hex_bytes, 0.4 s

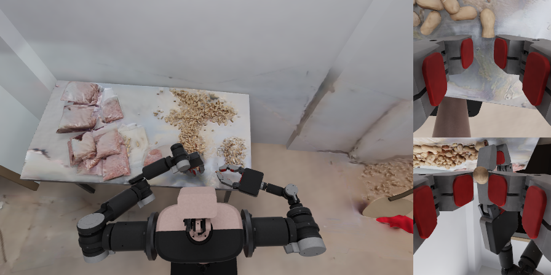R 71 1245 494, -91 15 38, -39 -4 -92, 14. L -57 1316 517, 20 98 8, 94 -21 26, 31. Camera 1335, 0 86 51, 100 0 0

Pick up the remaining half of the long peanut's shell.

800800800800800800E078928388288047C579DA2C
